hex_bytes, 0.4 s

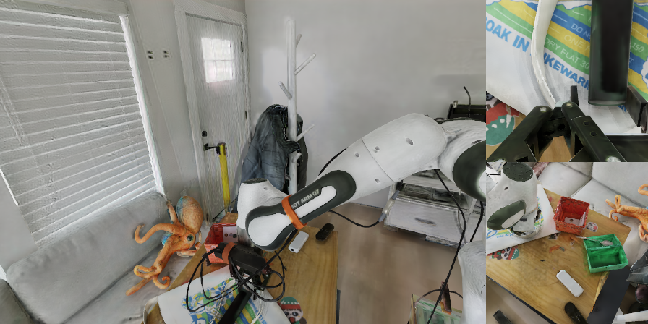R -26 617 506, -12 97 -20, -86 0 51, 50. Camera 635, -2 37 93, 100 6 0

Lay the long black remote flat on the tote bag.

8237FD71C8008008006D4
